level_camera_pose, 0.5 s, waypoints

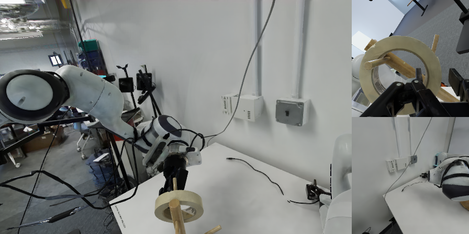R -80 374 341, -13 18 -97, -62 75 22, 42. Camera 628, -6 34 94, 99 16 0
R480593335487518403438575522042

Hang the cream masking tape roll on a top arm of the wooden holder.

R480587353486518403438575523087
